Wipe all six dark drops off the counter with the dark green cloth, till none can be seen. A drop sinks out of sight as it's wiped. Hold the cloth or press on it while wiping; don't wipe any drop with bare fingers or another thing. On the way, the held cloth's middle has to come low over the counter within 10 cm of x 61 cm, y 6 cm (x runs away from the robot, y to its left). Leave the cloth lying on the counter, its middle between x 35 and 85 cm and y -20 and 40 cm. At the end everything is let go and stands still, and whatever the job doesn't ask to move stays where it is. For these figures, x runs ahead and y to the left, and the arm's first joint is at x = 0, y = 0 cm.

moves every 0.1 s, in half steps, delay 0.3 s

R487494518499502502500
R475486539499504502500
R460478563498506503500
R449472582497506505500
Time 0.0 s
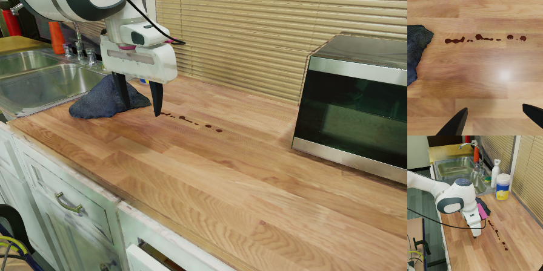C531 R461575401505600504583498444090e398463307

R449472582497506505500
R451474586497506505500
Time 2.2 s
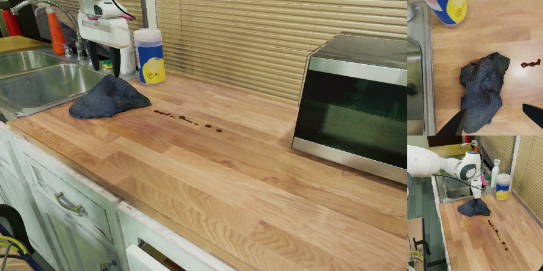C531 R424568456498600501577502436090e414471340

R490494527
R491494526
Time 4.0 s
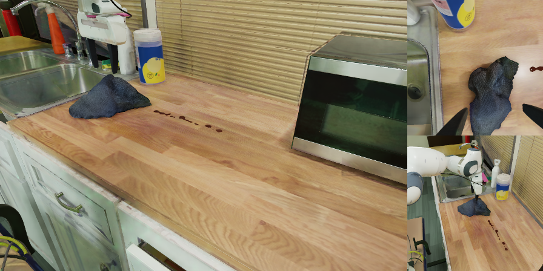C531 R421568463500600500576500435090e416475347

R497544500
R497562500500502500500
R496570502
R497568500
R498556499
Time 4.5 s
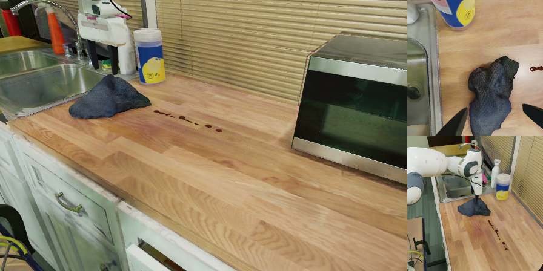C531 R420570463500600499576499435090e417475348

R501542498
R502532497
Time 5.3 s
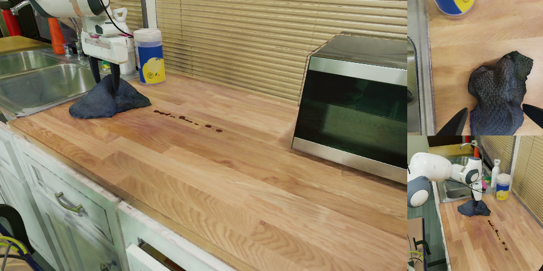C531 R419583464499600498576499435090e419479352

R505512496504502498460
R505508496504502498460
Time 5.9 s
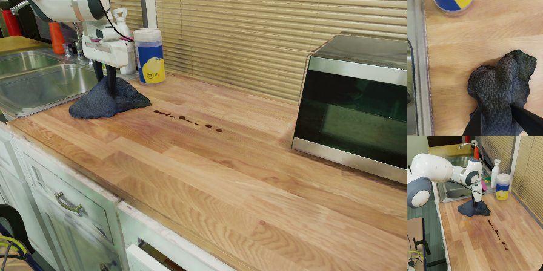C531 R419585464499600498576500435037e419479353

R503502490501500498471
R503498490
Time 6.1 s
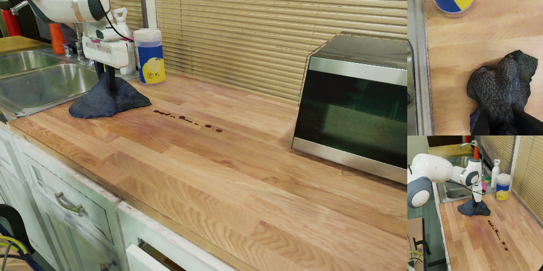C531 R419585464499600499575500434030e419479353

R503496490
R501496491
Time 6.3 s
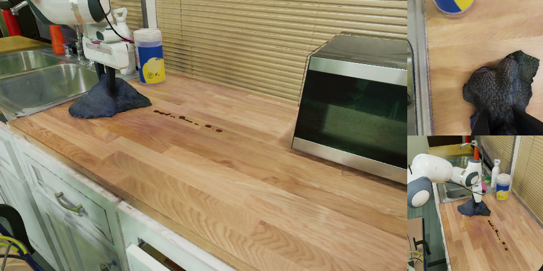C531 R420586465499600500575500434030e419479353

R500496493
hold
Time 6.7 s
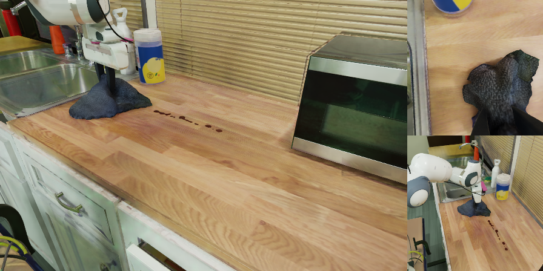C531 R420586463500600500575500434030e419478352

hold
hold
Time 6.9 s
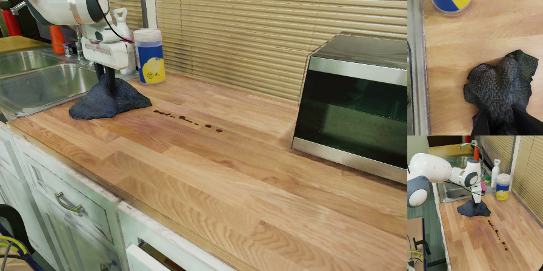C531 R420586463500600500575500434030e418478352

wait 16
R526504499
R552508496
R580508491
R598508486
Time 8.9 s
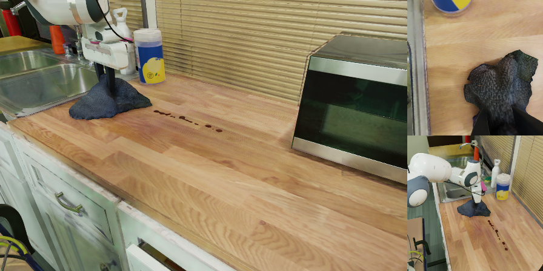C531 R420586463500600500575500434030e419478352

R591508486
R589506482
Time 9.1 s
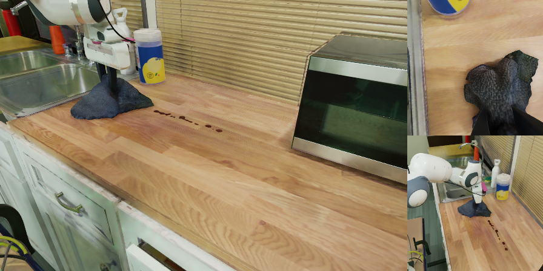C531 R423586463500600500575500434030e419478351

R587506478
R577504479
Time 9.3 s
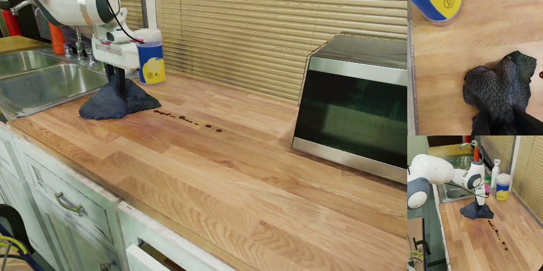C531 R430586462501600500575500434030e421478351

R581504472
R583504466
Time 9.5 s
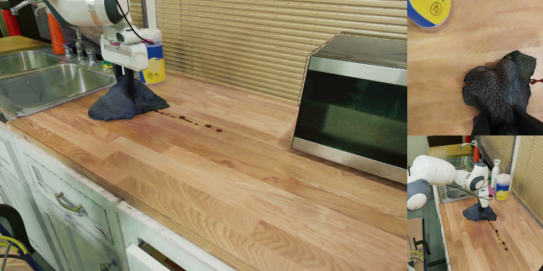C531 R437586461501600500575500433030e423478350

R576502466
R577502457
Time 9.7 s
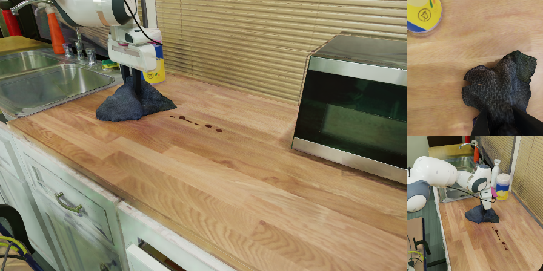C531 R443586459500600500575500433030e424478350

R579502448
R570502447
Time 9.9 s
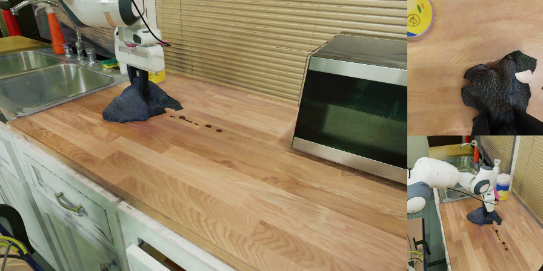C531 R449587457500600500575500434030e426478349

R570502440
R570504432
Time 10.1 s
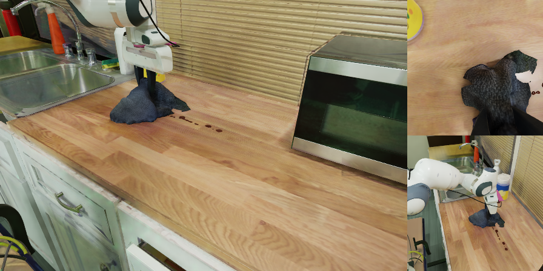C531 R455587456500600500575500434030e427478348

R563504436
R566504432
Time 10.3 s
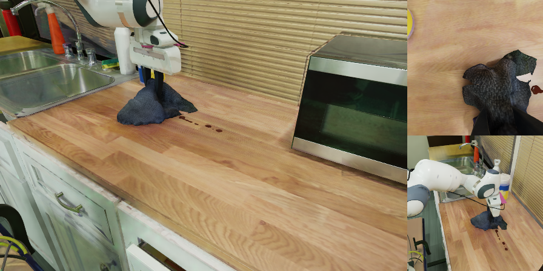C531 R461586453500600500575500434030e428478347

R569504431
R561504435
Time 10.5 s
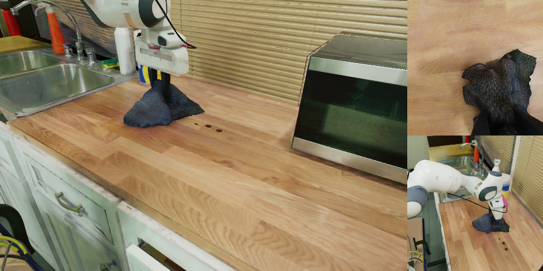C531 R466586450500600500575500434030e429477345

R565504433
R568504433
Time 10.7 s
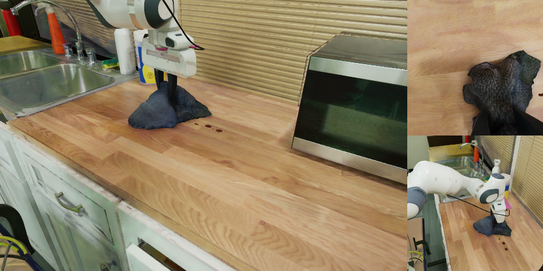C531 R472586446500600500575500434029e430477344

R560502437
R564502435
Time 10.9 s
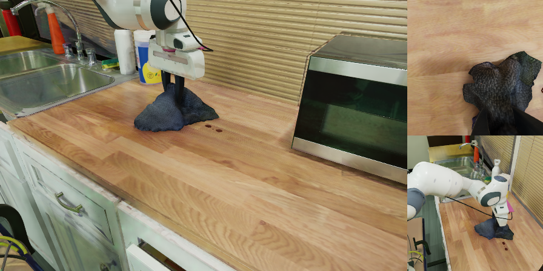C531 R477586442500600500575500433029e431476343

R566502434
R559502439
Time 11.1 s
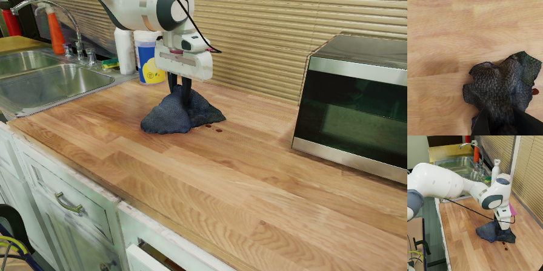C531 R483587439500600500575500434029e432476341

R563504436
R564504435
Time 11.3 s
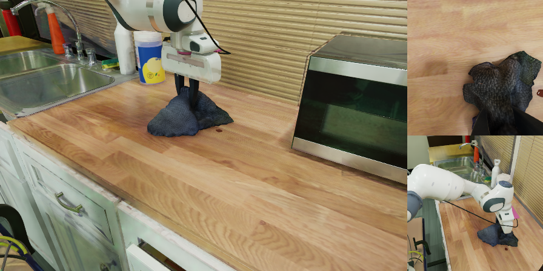C531 R488586435500600500575500433029e433476340

R559504439
R553502430
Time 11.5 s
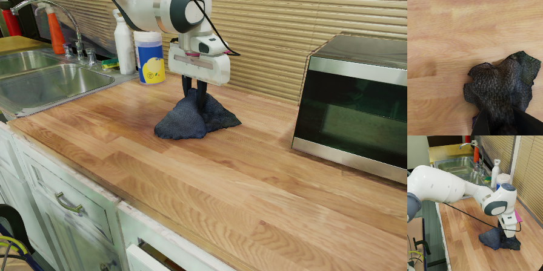C531 R494586431500600500575500433029e434476339

R547502420
R536502422
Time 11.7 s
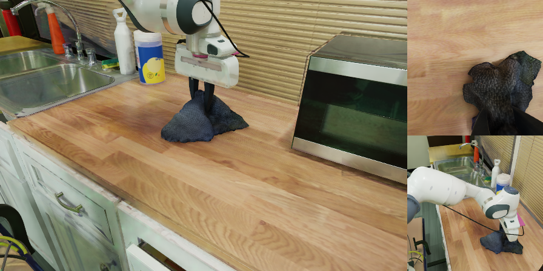C531 R499587427500600500575500434029e435476338

R511502409
R488502400
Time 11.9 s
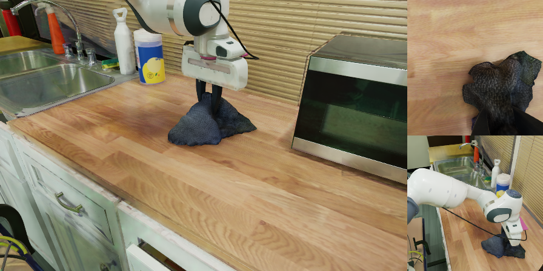C531 R504587423500600500575500433029e436476337

R474502405
R454500406
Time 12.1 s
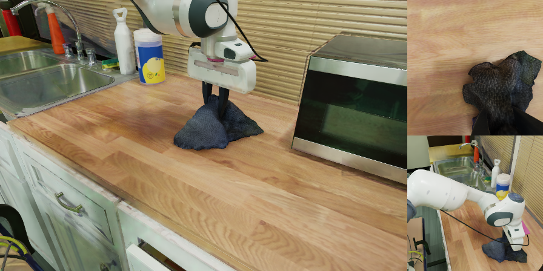C531 R507587419500600500575500433029e436475335

R445498412
R442500419
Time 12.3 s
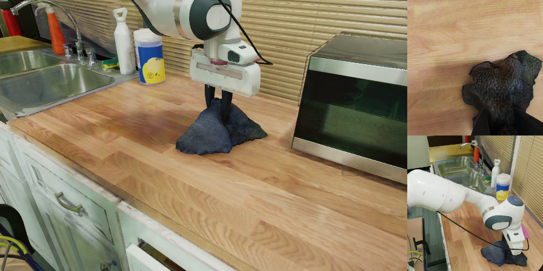C531 R508587413500600500575500434029e435474333

R450500430
R455500439
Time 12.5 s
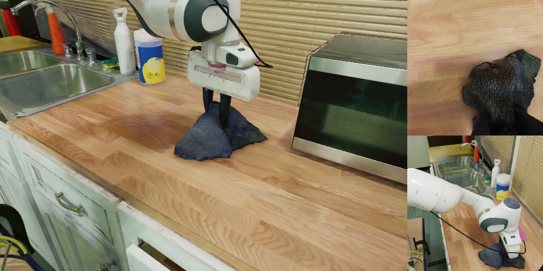C531 R506587408500600500575500433029e432472330

R464500447
R468500455
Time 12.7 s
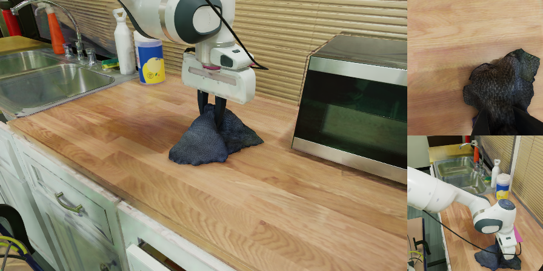C531 R503587403500600500575500434029e428470328

R472502460
R477502464
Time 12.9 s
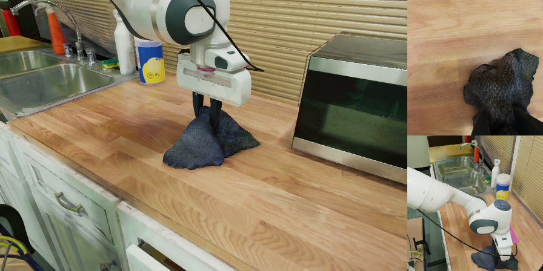C531 R500587400500600500575500434029e425468326

R478500465
R478500465
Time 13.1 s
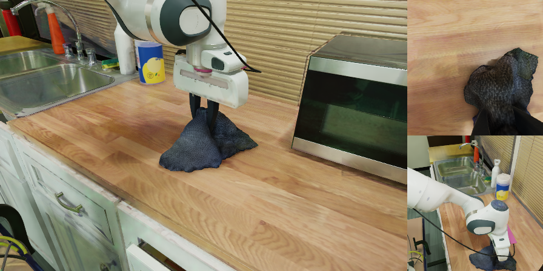C531 R498587398500600500575500434029e423467325

R478500465
R482500470
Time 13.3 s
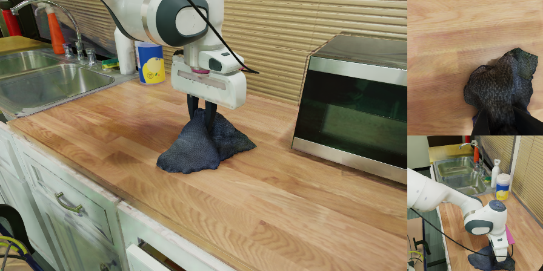C531 R497587397500600500575500434029e422467324

R486500475
R490500480
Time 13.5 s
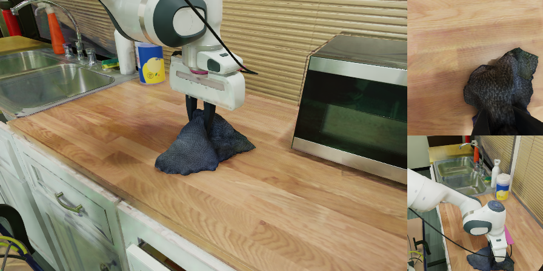C531 R496587396500600500575500434029e421467323

R491500481
R493500485
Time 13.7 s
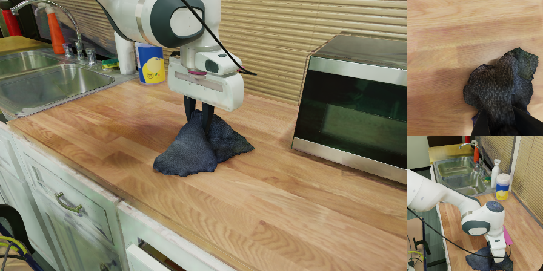C531 R496587395500600500575500434029e420466323

R495498489
R496498495
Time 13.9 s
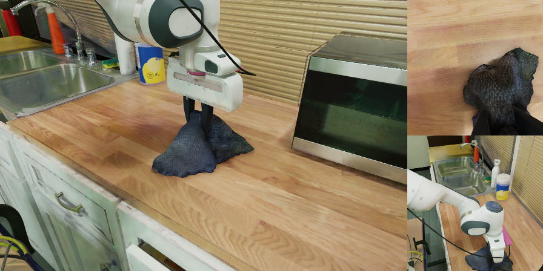C531 R495587394500600500575500434029e420466322

hold
hold
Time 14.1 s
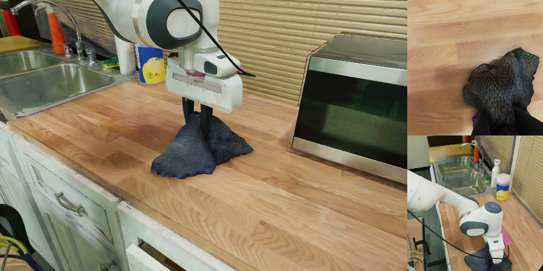C531 R495587393500600500575500434029e419466322

hold
R502500504
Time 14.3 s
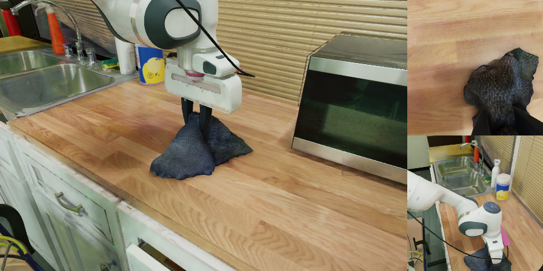C531 R494587392500600500575500434029e418465321

R502500504
R502500504
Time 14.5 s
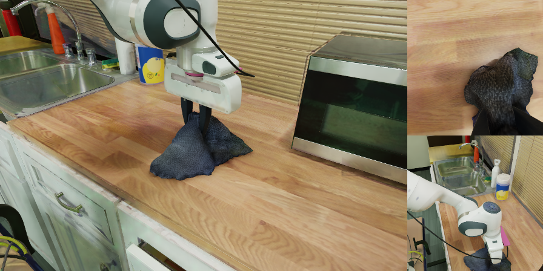C531 R494587392500600500575500434029e418465321

R502500504
R502500504
R502500504
R502500504
R502500504
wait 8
